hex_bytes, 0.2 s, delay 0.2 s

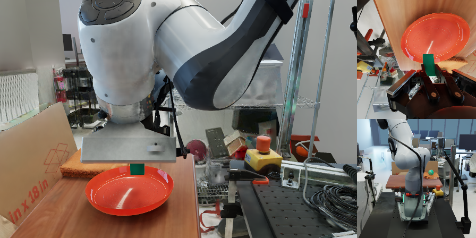R -86 233 537, -4 79 61, -100 -1 -5, 29. Camera 348, 0 28 96, 100 0 0

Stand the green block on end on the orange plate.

85E8027F87F378E7EEFE6
